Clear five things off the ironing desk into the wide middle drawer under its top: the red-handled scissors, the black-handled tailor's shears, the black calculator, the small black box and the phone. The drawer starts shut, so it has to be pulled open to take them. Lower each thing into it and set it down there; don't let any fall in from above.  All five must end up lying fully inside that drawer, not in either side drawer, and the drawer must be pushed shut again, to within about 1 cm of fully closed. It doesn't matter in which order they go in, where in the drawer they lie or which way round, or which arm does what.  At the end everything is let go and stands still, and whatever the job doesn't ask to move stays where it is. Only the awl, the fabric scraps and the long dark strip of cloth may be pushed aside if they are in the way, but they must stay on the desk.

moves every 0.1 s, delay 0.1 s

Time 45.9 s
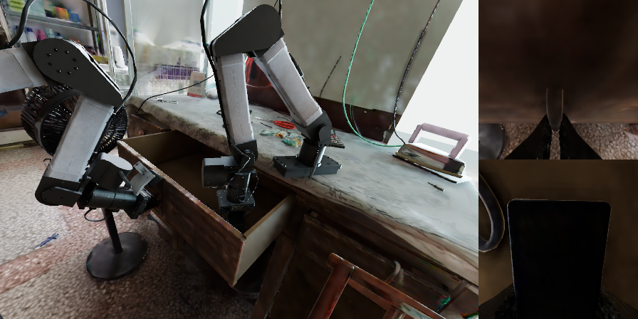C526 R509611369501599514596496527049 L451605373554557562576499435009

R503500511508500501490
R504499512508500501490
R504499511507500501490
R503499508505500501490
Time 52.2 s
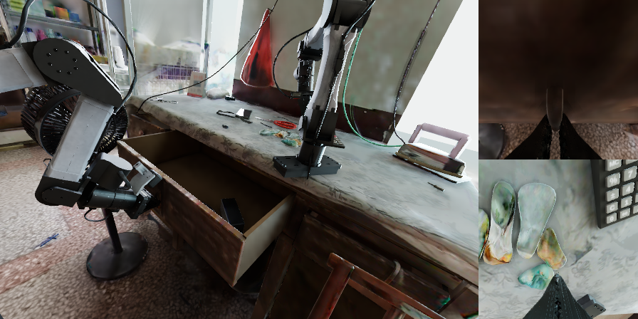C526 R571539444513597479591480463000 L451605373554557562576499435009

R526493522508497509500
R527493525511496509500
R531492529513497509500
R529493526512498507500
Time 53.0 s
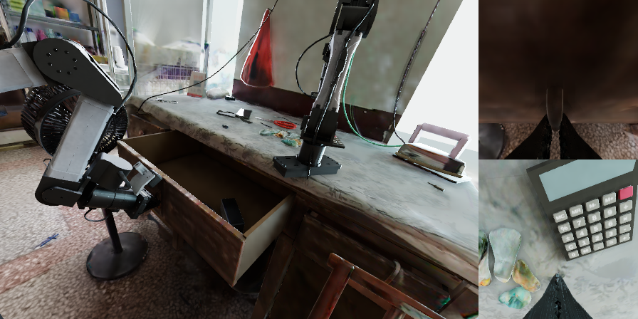C526 R590539451504599487592491461000 L451605373554557562576499435009

R515498523511497503500
R513497522510498503500
R511496522510498503500
R510496521510498503500
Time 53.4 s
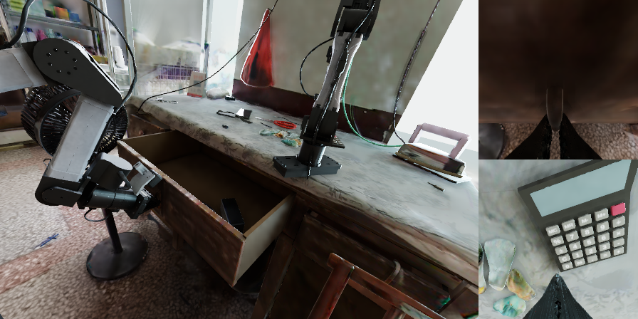C526 R593540453503599490592494462000 L451605373554557562576499435009

R511496520510498503500
R511496520509498503500
R509495519509498502500
R506495518508499502500
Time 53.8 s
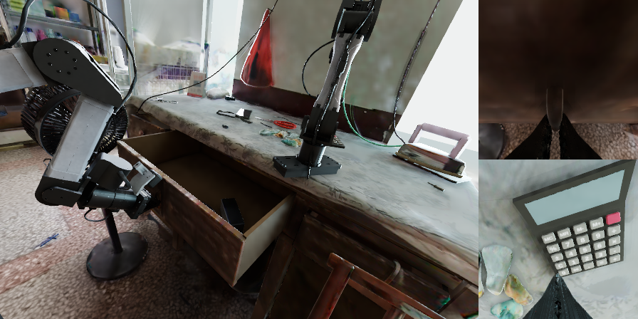C526 R596541454501600492593496462000 L451605373554557562576499435009

R504494516508499502500
R503494516508499502500
R503494516508499502500
R503494516508499502500
R503494513507499501500
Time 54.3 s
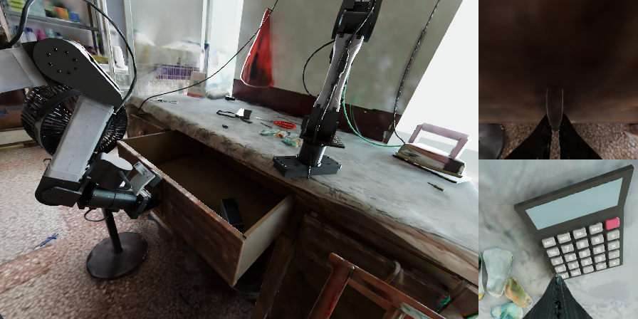C526 R596541456501600494593497463000 L451605373554557562576499435009

R502497508504499501500
R501499504
R500499502
hold
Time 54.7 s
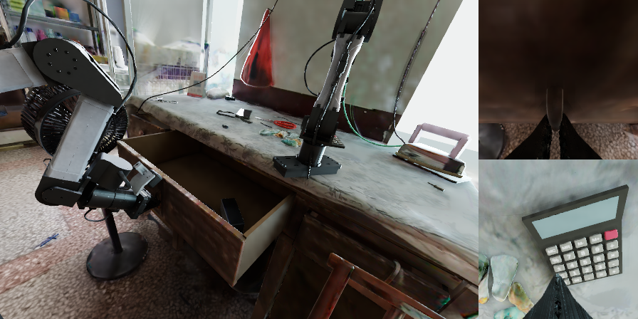C526 R597540458500600499593500463000 L451605373554557562576499435009

hold
hold
R500501510
R499503520
R498505532
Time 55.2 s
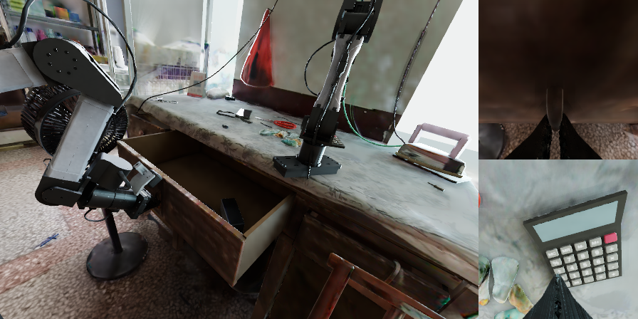C526 R598540461500600500593500464000 L451605373554557562576499435009

R494506535
R489505529497502501500
R487512523496502501500
R487518517495503502500
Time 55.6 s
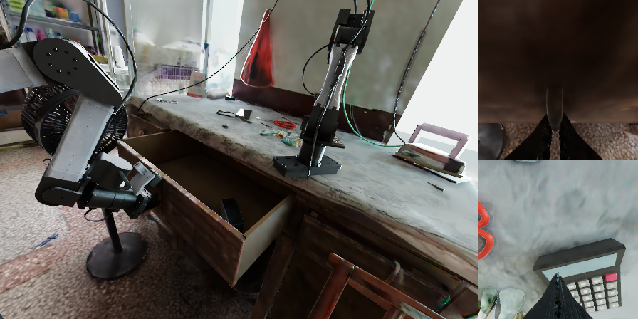C526 R600542474501600503594500465000 L451605373554557562576499435009

R490516510495503502500
R490521502495503501500
R490520496496502501500
R491522496497502501500
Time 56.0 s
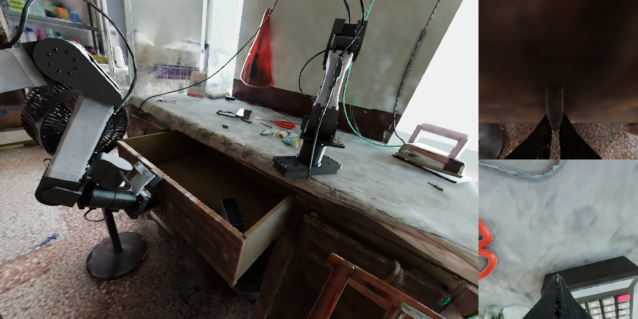C526 R599547479500600501593500464000 L451605373554557562576499435009

R491520496497502501500
R492519497
R492519498
R492519497
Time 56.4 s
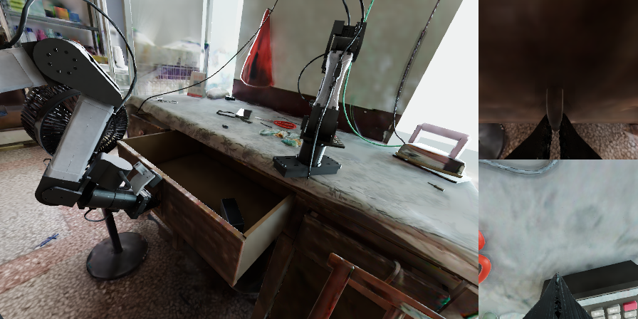C526 R599551478500600501593500464000 L451605373554557562576499435009

R492519497
R492519497
R492518497
R491518497
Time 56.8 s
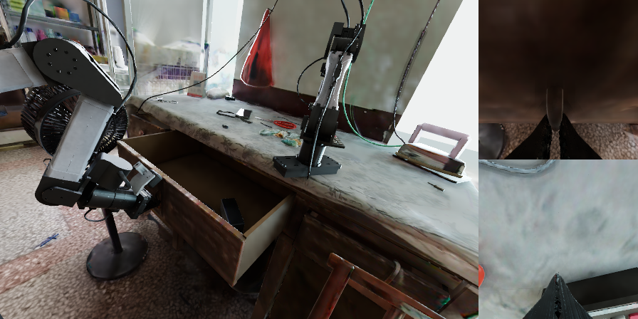C526 R599554478500600501593500464000 L451605373554557562576499435009

R491516496
R491513496
R491510496
R491509496
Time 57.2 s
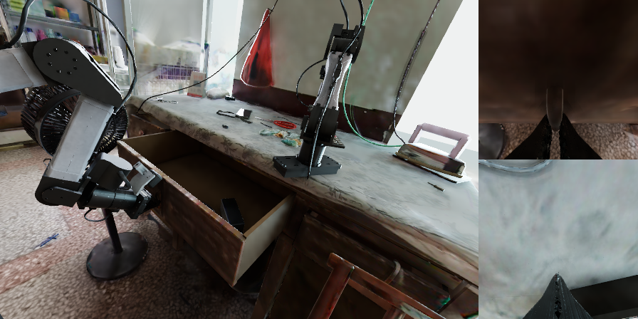C526 R599556478500600501593500464000 L451605373554557562576499435009

R491509495
R491509495497501501500
R492507496
R494504498
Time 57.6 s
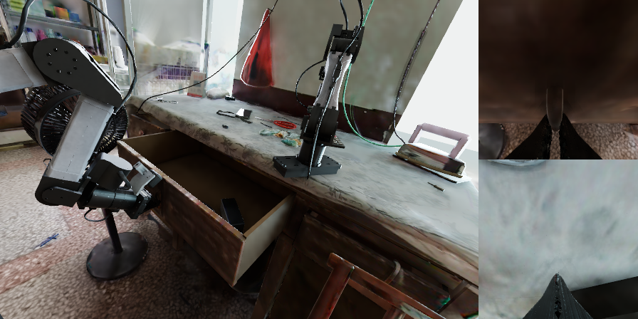C526 R598558478500600500593500463000 L451605373554557562576499435009

R498501499
hold
hold
hold
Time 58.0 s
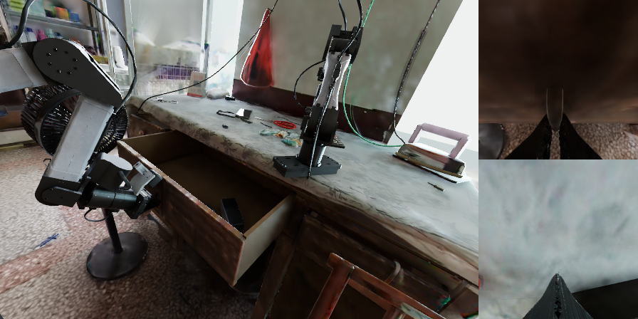C526 R596559478500600499593500463000 L451605373554557562576499435009

R500500494
R500500489
R494498481
R491491479503499499500
R486490471502498499500
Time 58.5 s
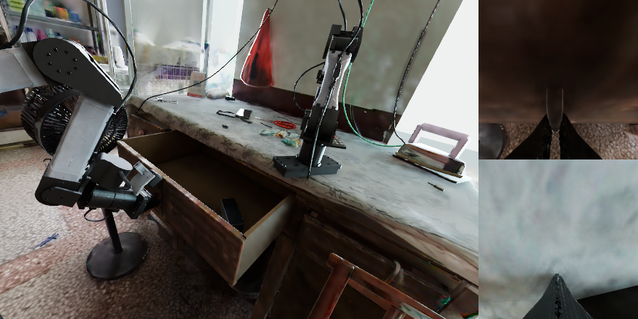C526 R595561474499600498593500463000 L450605373554557562576499435009

R483490468
R483490468501497499500
R484489467501497499500
R487489467
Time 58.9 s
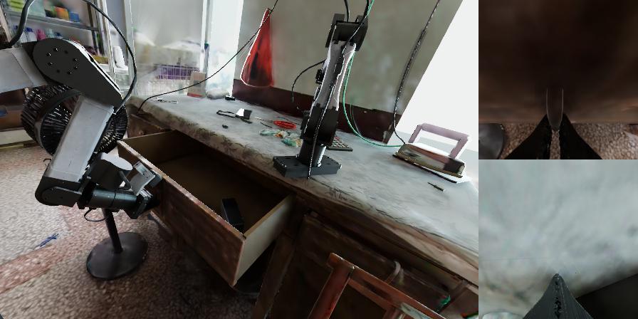C526 R590561463499600497593500464000 L450605373554557562576499435009

R490489466502499499500
R493488467503500498500
R496488468503501498500
R501488471504502498500
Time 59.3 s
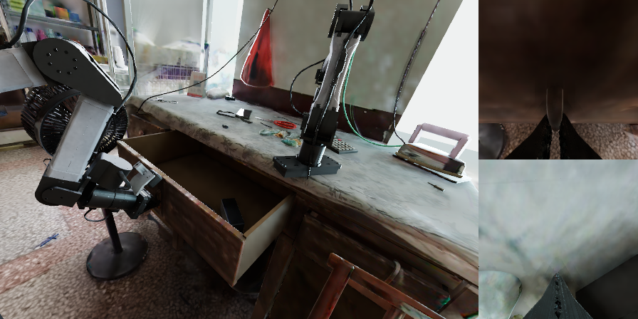C526 R585561450498600495593500464000 L450605373554557562576499435009

R504488477505503497500
R507488487505502497500
R509488497505502497500
R508478504504501497500
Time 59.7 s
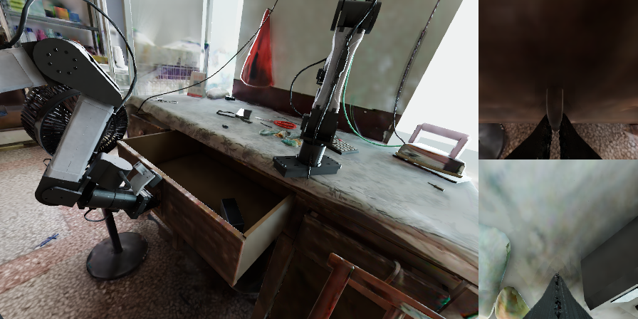C526 R582561442497600495593501462000 L450605373554557562576499435009

R507469505504501497500
R506453507504501497500
R504439508504501497500
R504436507502503494500
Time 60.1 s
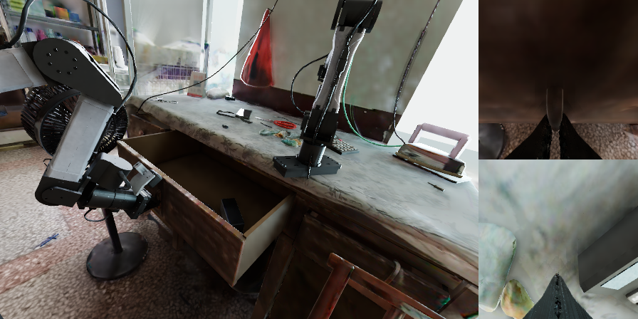C526 R583556444498600497593501462000 L450605373554557562576499435009

R503441502498505492500
R503458498493509488540
R505472496490511483540
R510484496488514480525
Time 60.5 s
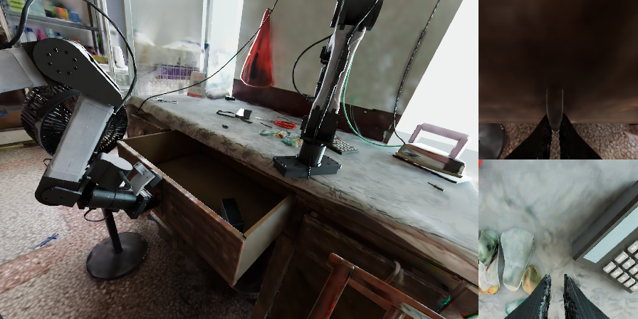C526 R584542449504600499590496458026 L450605373554557562576499435009

R514492496486516478500
R517495498486517476500
R518494498487517475500
R518492499489516476500
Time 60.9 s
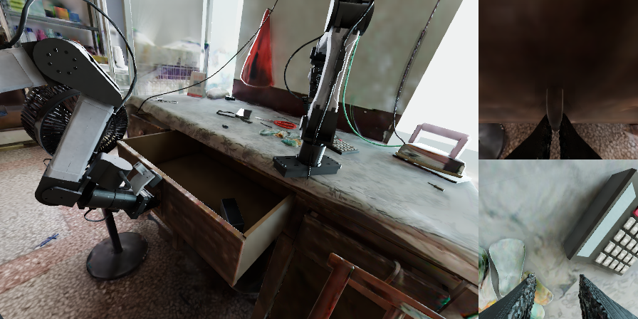C526 R585543451519597485582476448039 L450605373554557562576499435009

R518490498490515477500
R516488496491512479500
R515488496491511480500
R514488496491510480500
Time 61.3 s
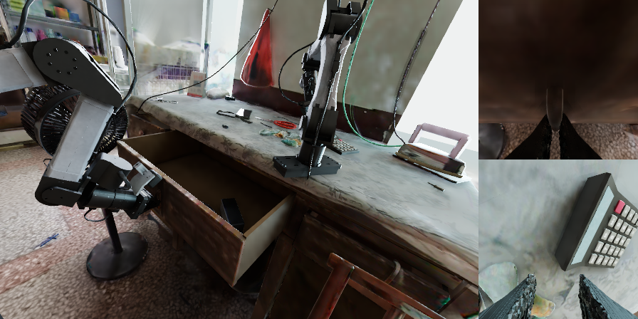C526 R587545453533591474569458440039 L450605373554557562576499435009

R514488496491510481500
R512487494492506485500
R510485492494503489500
R509483492495501492500
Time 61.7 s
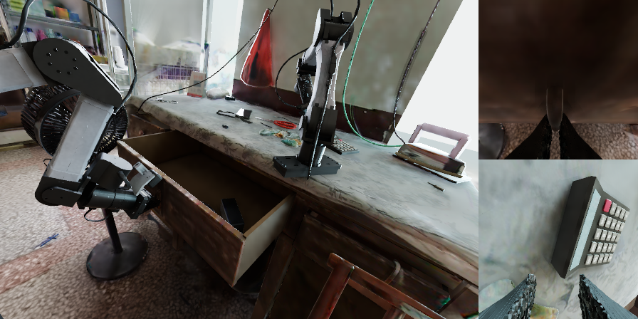C526 R589546454540585466557447437039 L450605373554557562576499435009

R508483493496500494500
R507484495496499494500
R507485495496499495500
R506487495497499496500
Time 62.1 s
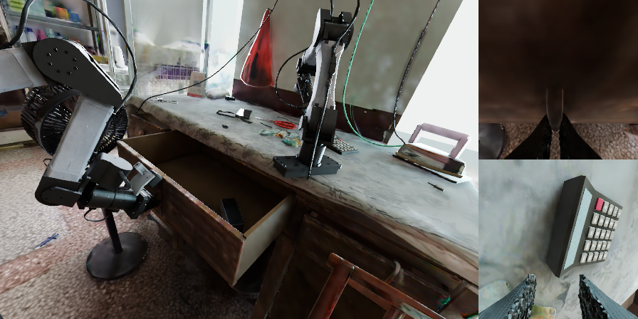C526 R590545453542583464555445437039 L450605373554557562576499435009

R504492495497499497500
R502495496
R501497498
hold
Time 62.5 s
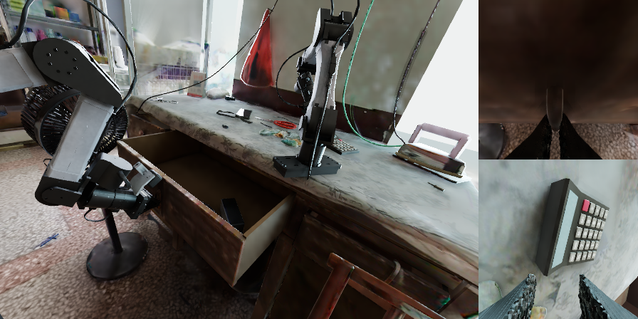C526 R591542451545581462553441439039 L450605373554557562576499435009

hold
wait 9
R510504511504503497500
R520509521508507494500
R523511522508507493500
